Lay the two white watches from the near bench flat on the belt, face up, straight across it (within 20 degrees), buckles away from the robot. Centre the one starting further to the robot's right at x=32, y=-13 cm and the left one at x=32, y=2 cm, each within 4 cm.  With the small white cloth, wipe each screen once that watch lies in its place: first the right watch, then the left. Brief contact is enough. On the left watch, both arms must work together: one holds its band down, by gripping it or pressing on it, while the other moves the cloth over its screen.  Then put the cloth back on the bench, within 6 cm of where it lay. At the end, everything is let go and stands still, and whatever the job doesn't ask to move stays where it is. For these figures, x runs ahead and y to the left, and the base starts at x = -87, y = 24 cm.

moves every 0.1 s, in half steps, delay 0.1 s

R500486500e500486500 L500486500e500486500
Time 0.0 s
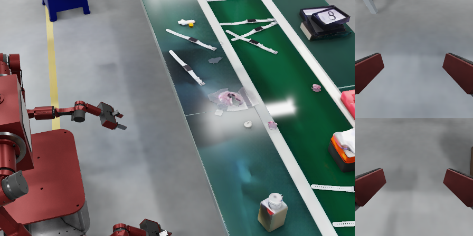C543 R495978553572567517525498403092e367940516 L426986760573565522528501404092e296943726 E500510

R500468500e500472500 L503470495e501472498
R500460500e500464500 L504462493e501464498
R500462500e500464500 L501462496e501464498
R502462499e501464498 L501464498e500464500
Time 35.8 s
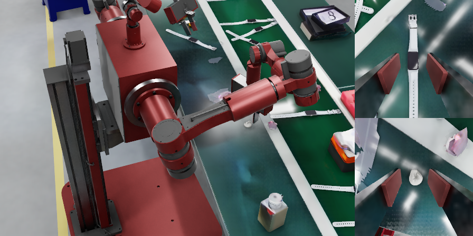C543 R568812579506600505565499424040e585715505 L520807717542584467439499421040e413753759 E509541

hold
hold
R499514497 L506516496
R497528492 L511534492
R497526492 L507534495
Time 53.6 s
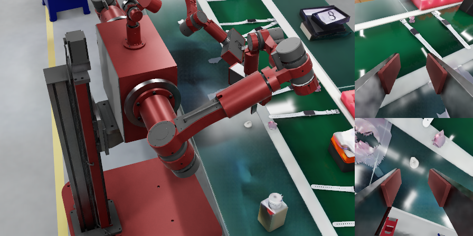C543 R563796574506600505565500424042e579700499 L578798640574565484480499402040e509728725 E509541

hold
hold
hold
hold
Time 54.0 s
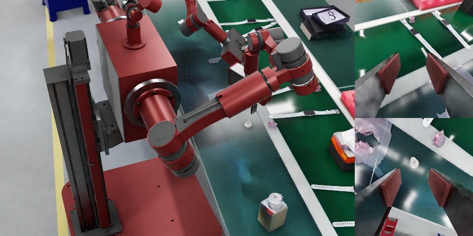C543 R563796574506600505565500424042e579700499 L578798640574565484480499402040e509728725 E509541

hold
hold
hold
hold
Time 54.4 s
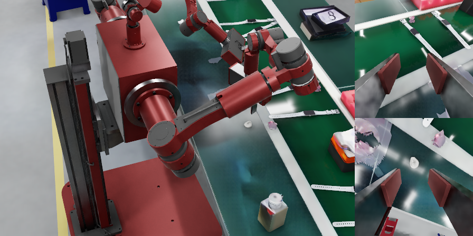C543 R563796574506600505565500424042e579700499 L578798640574565484480499402040e509728725 E509541

hold
hold
hold
hold
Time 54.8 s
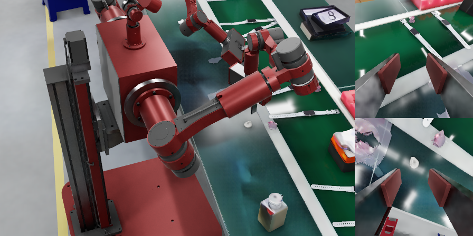C543 R563796574506600505565500424042e579700499 L578798640574565484480499402040e509728725 E509541

done
